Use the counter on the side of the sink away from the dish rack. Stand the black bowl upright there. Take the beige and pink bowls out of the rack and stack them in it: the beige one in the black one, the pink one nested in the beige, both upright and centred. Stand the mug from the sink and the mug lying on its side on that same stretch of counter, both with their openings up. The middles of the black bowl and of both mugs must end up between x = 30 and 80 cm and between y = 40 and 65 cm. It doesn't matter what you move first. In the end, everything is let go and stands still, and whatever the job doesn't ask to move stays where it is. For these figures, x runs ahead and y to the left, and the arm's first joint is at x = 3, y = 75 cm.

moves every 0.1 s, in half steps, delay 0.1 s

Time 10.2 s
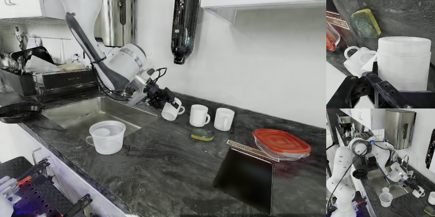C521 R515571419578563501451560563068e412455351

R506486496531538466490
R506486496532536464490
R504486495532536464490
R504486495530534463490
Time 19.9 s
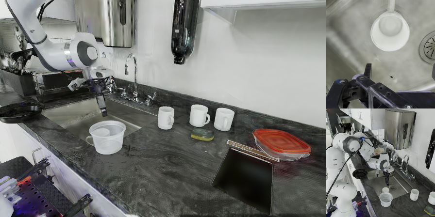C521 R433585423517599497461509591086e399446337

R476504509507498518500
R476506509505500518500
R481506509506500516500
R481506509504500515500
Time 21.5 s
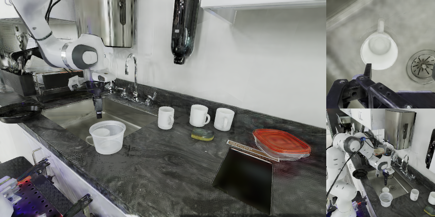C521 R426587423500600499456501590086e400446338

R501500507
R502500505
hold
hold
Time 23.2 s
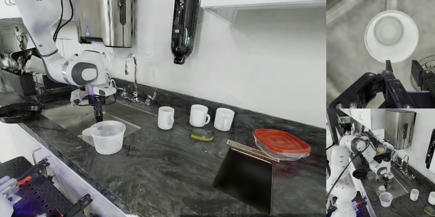C521 R426603424501600499457501590032e398453351

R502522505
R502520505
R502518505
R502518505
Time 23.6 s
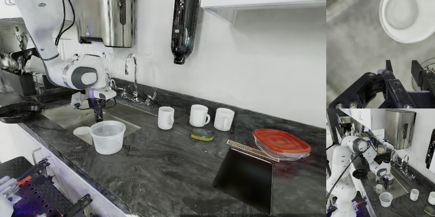C521 R426607424501600500457501590032e399454354

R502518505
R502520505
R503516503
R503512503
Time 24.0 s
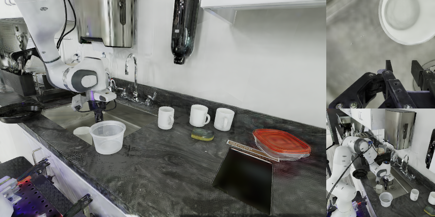C521 R426609424501600500457501590032e399456356

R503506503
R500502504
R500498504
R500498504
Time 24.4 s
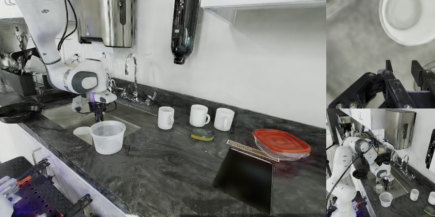C521 R426611424501600500457501590032e399457357

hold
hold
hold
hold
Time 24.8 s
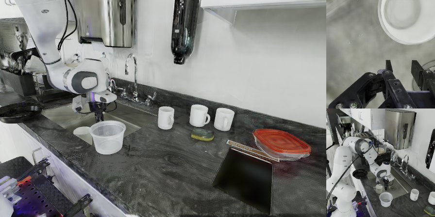C521 R426610425501600500456500590032e399456356

hold
R492472503
R485442509
R458422510
R432406505
R411424493
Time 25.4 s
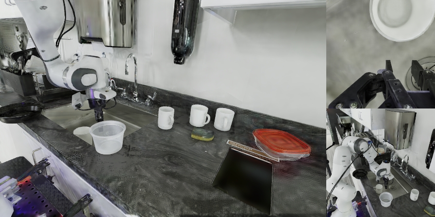C521 R423604429501600503455498589032e398454353

R401448482495502502500
R402472469493504501500
R435488464491504500500
R452510465492504499500
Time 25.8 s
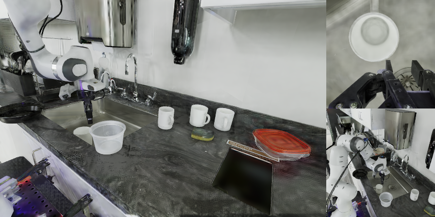C521 R410599431499600503455497589032e395451349

R468524468494502499500
R475532472495502498500
R481528478
R489530486
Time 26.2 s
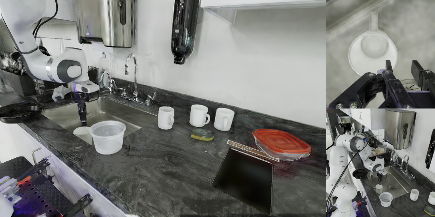C521 R405602428499600501454499589032e393452349

R494530489
R496528489
R497524492
R497522492
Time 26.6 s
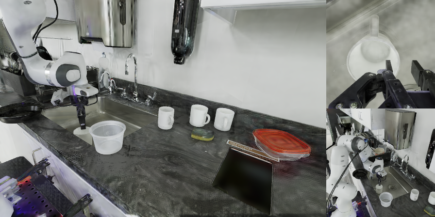C521 R404606427500600500454500589032e392454352

R498520495
R498520495
R500522496
R500516496
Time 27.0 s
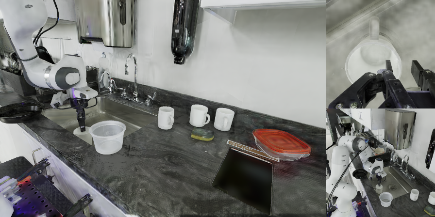C521 R404608427500600500455500589032e392455354

R501512498
R501506498
hold
hold
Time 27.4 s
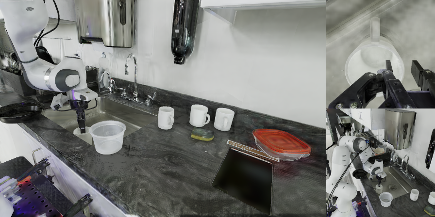C521 R404610426500600500455500589032e392455355

hold
R500500500500502500468
R500502500500502500468
R500500500500502500471
R500500500500502500480
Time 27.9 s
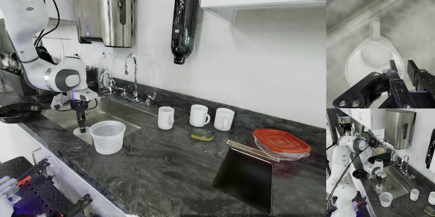C521 R404610426500600500455500589011e392456355

R498500499500502500489
R498502499500502500492
R498472499500502500492
R498442499500500500492
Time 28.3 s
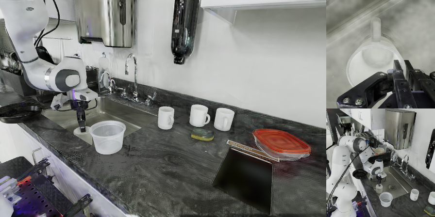C521 R404610426500600500456500590008e392455354

R498396499
R498356495
R505326485
R504356480
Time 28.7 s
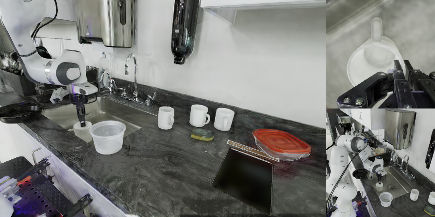C521 R404601428500600501456499590007e393452349

R509354471
R525360450
R541356433
R557352416
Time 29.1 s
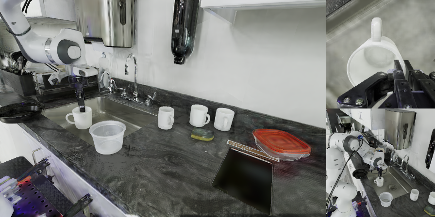C521 R406581428500600501456499590007e396445333

R544388426
R550392417
R554392413
R564380406
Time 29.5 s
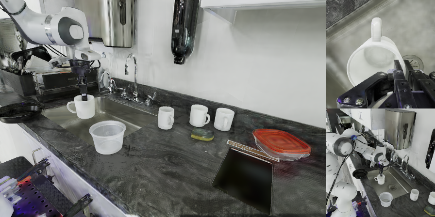C521 R414564420500600501457499590007e401441315

R564382410
R557390416
R536424435
R519456452e502508437
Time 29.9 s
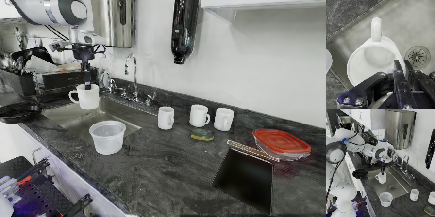C521 R422550413500600501458499591007e403441302

R507482464496494498493e498504464
R504494471495494498493
R502496475495494498493
R502494477496494498493
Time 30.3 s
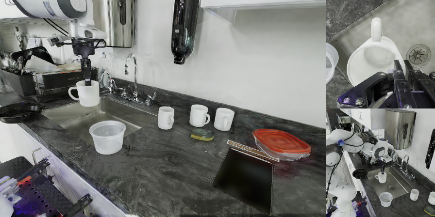C521 R423547410499600501458498591007e403442297

R504492480
R505492485
R502492490
R500494496
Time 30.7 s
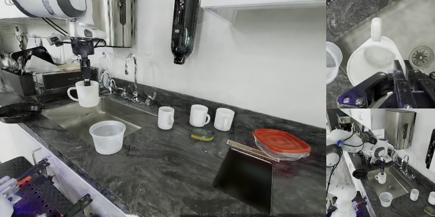C521 R424546408500600500456500590007e403442296

hold
hold
hold
hold
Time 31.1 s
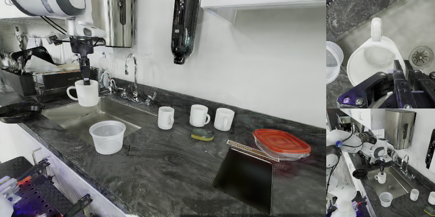C521 R424546407500600500456500590007e403442294

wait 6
R519496487500504500493
R537492471498508499493
R559486452498512499493
R572482438499514502493
R572480431501514503493
R572482427501514503493
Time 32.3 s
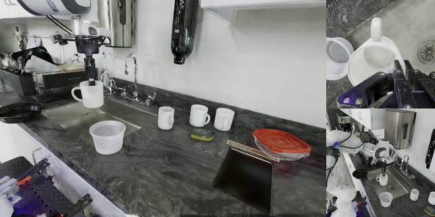C521 R432545402501600498461502592007e403443292

R568486425501514503493
R566490426501514503493
R565496428501514503493
R565500428501514503493
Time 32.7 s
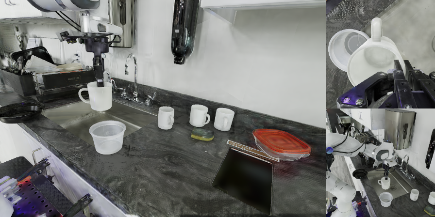C521 R445543391501600498469503595007e402444285

R564504430501514503493
R564506430501514503493
R564510430501514503493e481506478
R563512432501514503493e481506483
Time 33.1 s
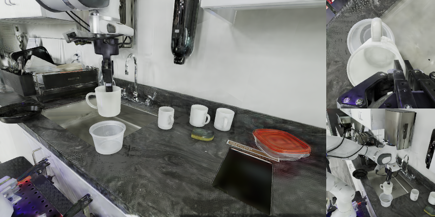C521 R455544383501600497476503597007e400445282

R565514433500514500493
R566518435500516500493
R566520440502516501493
R567524442502516501493
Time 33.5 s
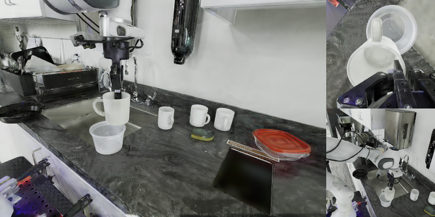C521 R465546372500600496485504599007e398446281

R572526442502516501493
R575528446501516498493
R578530447501516498493
R582528449501516498493
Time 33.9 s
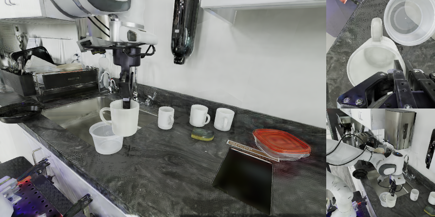C521 R474549362499600495493505600007e398446280

R584528450501514498493
R589524448499516497493
R592524447499516497493
R592522447497516497493
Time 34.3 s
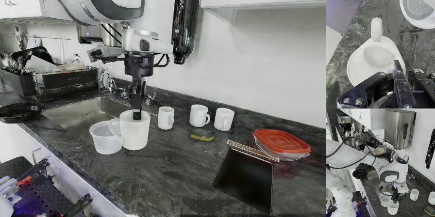C521 R484553353498600495502505600007e399445283

R592528447497516497493
R592532447497516497493
R589534448497516497493
R576546457499514497493
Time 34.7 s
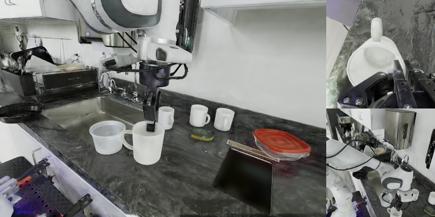C521 R495557344498600494510506599007e403443289

R563552471501510498493e539490585
R549552483501508498493e536492582
R538550493
R529546498
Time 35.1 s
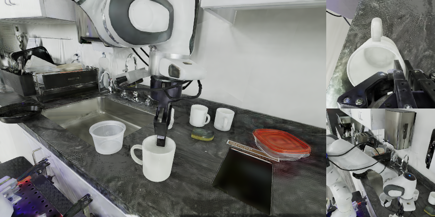C521 R501564339498600494515506599007e407442296

R523538502
R521532503
R519528502
R516520503
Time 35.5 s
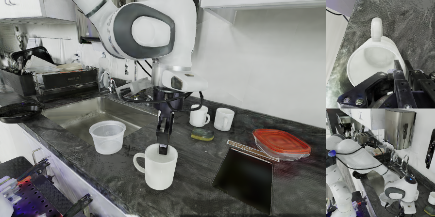C521 R503569338498600492515508599007e410442303

R514518502
R512520503
R511522505
R509520504
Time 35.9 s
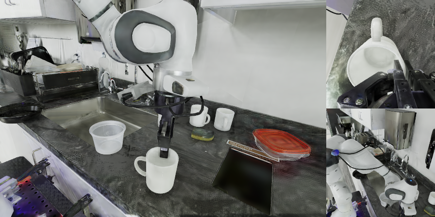C521 R503571338498600492515508599007e411442306

R509516504
R508512506
R508508506
R508506506505502498493
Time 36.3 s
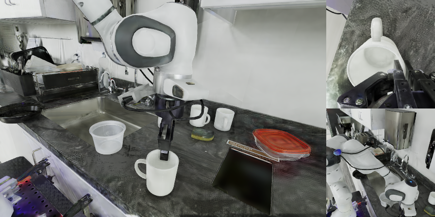C521 R504573338498600492515509598007e412442307

R508506508505502498493
R506506505
R503504503
hold
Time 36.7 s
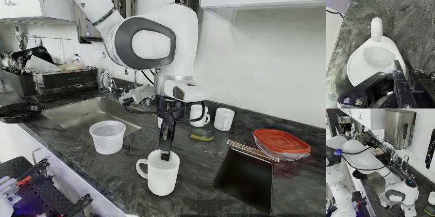C521 R504573338498600494516507599007e412442308

hold
hold
hold
R500500500500500500527
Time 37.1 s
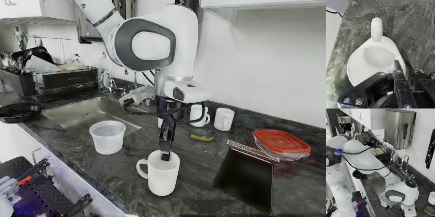C521 R505574339499600494516506599007e412442308

R500500500500500500527
R500500500500500500526
R498500499500500500517
R497478501500500500508
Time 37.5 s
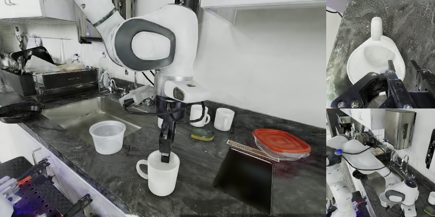C521 R505574339499600494516506599034e412442308

R499456502
R498420504
R497392503
R495384502
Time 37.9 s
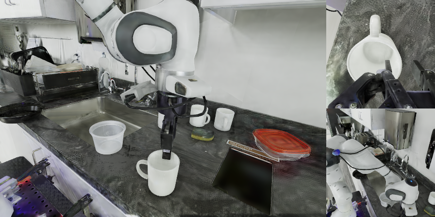C521 R506569340499600495515505599034e411442305

R493390497
R491422490
R491452485495504502500
R490476483493504501500
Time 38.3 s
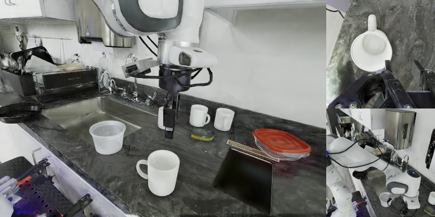C521 R506556342499600498514502599034e407442297

R493486482490504502500
R495490482491504500500
R495490482491504500500
R498490486491504500500
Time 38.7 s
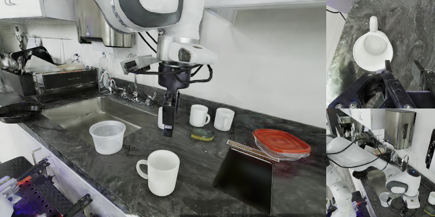C521 R505555341499600497515503599034e406442296

R497490492
R500494496
hold
hold
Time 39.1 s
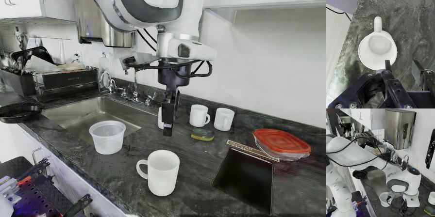C521 R505554340498600493516507598034e405442296

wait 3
R498500505e499500497
R494500519502502501500e501500503
R486502542504508502500e501500507
R474502567504512502500e504498515
R461504597507518503500e505498522
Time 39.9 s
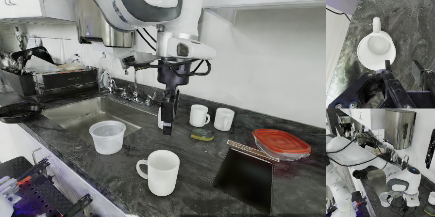C521 R504553342499600493518507598034e405442296

R446508621508524506500e508496532
R432512638508528508500e510496542
R418518650506532511500e511496549
R403524658505536513500e513496558
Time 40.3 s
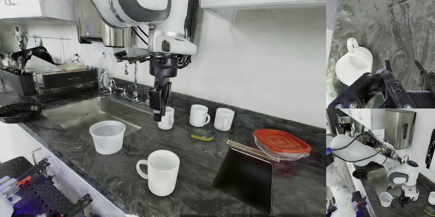C521 R495552361497600497531503595034e405442300

R388528663504540515500e511498564
R374530665501542518500e508498569
R358532662498544519500e505500572
R344534658496546520500e502500573
